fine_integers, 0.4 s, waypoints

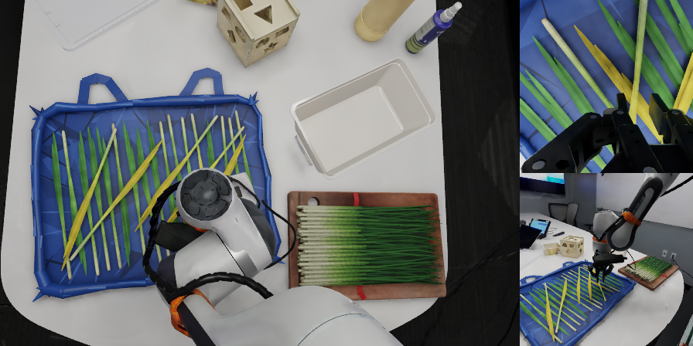R 488 197 50, 0 0 -100, 45 90 0, 27. Camera 435 198 853, 17 -15 -97, -1 -99 15
48778,19706,4987,7183,30557,-61,2724

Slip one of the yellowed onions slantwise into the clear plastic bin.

48808,19871,1985,7204,30623,-6,2652
